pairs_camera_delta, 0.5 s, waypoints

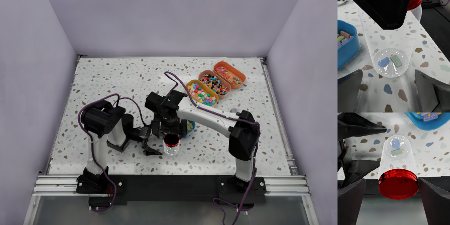R 4 97 905, 0 35 93, 100 6 -2, 85. L -29 149 993, 97 23 -5, -23 85 -48, 87. Camera 974, 0 -48 -88

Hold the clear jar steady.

R: position x=+8 y=-21 z=-47 rotation rx=+3.4 ry=-6.2 rz=-0.5 grip=+1 | L: position x=-47 y=+3 z=-16 rotation rx=+0.6 ry=-9.6 rz=-10.7 grip=+1
